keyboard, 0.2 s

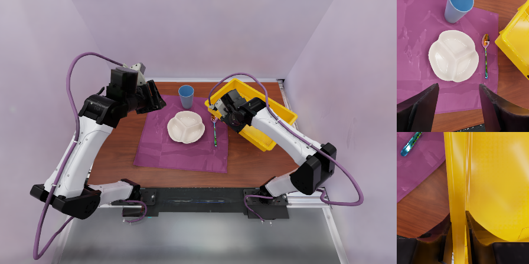R 180 676 395, -1 91 41, 65 -30 69, 12. L -159 522 409, 26 63 73, 93 -35 -2, 51. Camera 853, 0 88 48, 100 0 0

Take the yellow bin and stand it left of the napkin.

R> a23 r7 s15 q8 x12 L> d7 f5 w2 k4 e2 j1 x1
